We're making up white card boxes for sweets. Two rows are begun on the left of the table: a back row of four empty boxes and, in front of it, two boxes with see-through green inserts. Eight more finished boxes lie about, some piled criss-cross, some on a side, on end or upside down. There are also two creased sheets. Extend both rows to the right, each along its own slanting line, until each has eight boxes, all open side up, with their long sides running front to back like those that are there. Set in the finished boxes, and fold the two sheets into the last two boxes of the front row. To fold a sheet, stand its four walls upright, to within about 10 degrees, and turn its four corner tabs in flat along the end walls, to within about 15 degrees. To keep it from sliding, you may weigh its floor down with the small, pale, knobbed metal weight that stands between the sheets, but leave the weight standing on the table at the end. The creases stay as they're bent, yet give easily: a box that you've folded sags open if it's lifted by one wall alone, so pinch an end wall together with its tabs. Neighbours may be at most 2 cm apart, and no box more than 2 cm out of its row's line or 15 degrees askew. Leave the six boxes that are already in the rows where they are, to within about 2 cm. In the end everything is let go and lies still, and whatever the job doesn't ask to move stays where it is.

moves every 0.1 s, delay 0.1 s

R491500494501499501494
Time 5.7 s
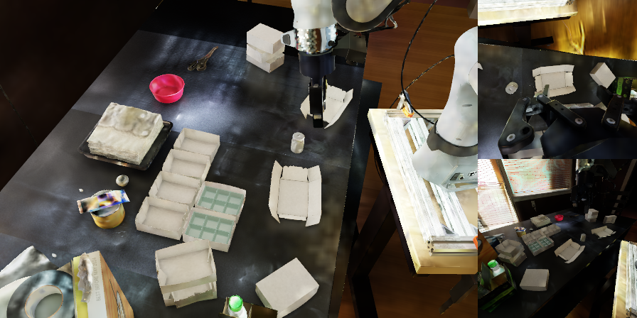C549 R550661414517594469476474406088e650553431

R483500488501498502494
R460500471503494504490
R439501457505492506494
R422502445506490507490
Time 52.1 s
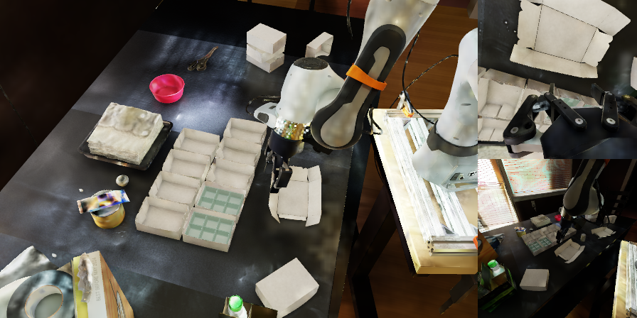C549 R523709402480596482518486403074e607561426

R521497418502482516506
R520500417502483516513
R518502416502483516507
R517503415502484516506
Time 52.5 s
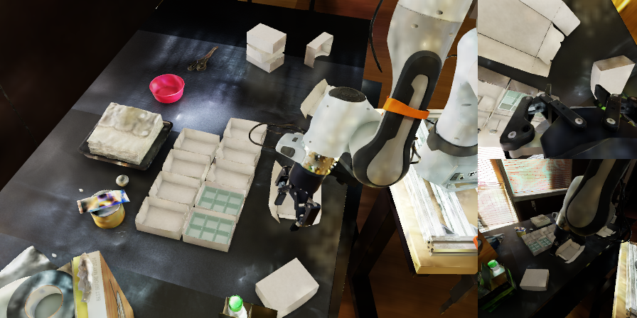C549 R530707374470593477538489408085e607562419

R515503415502485516500
R508503433502488514500
R501504452502491512500
R493504478502495509500
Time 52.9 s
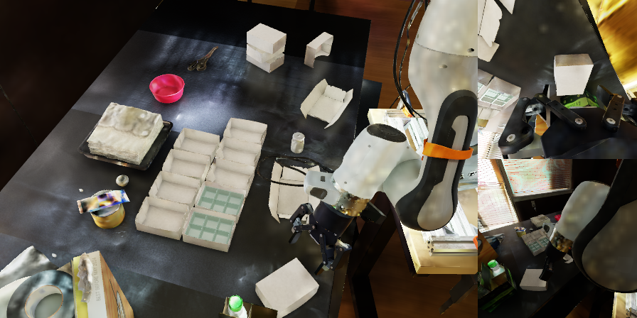C549 R538707347463589472553495415088e604566408

R488504496502498506500
R487503505502500505500
R488501506502500504500
R491500505502500504500
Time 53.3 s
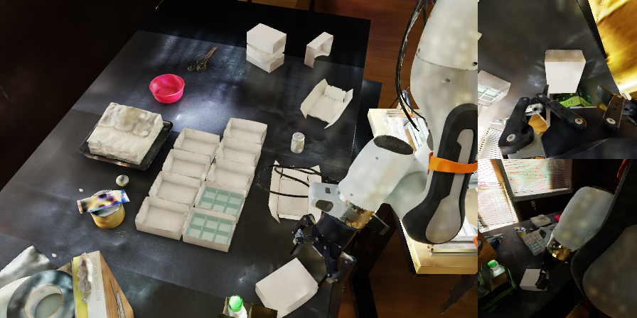C549 R537708343462588471555497417088e603568404

R493500504502500504500
R495501503501500503500
R498501501
hold
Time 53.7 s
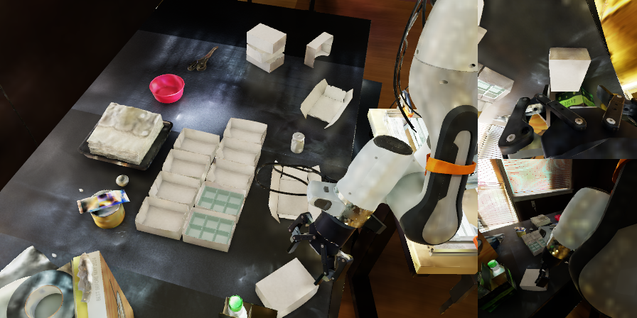C549 R535708344459587472555499417088e602568404

hold
hold
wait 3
R499500501496497497500
R498499502492494494500
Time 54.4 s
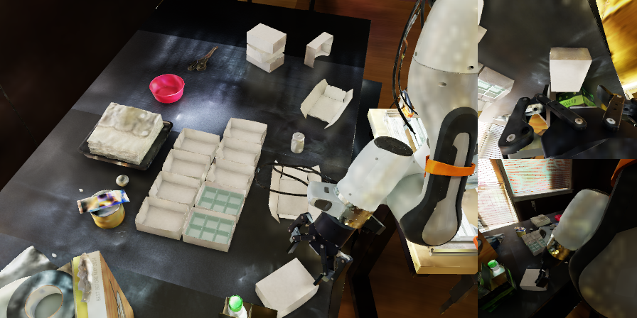C549 R535708344459586472556499417088e601569405

R496501506485491489500
R495505513480488484500
R492517509483490486500e449535592
R489526500485493488500e450543569
